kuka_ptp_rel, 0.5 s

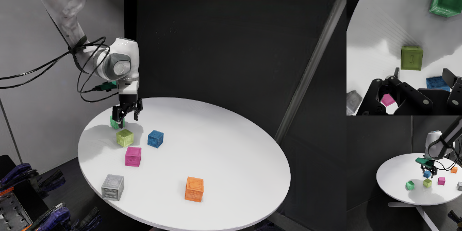R joints 4 24 1 -124 -2 148 94, 571 46 97, 1 0 -100, 100 5 1, 88. Camera 105 -494 517, 74 50 -45, 60 -79 11

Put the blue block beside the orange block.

PTP_REL {A1 -4.55, A2 6.15, A3 0.12, A4 9.05, A5 0.18, A6 -2.95, A7 -8.55}
GRIP(88.0)
